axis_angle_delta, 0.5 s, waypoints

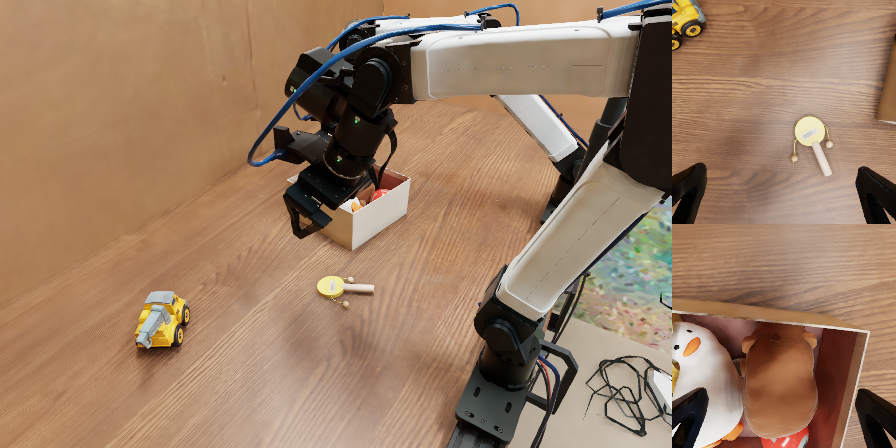R 448 -48 123, 15 -10 -98, -6 -99 9, 91. L 298 258 191, 41 1 -91, 2 -100 0, 91. Camera -2 675 541, 44 -68 -58, -84 -54 0

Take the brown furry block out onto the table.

right position: -0.3 0.1 1.0; rotation: -0.05 -0.32 -0.95 4.6; gripper: 9.3
left position: -0.1 0.0 0.1; rotation: 0.07 -0.82 0.57 0.4; gripper: 9.1
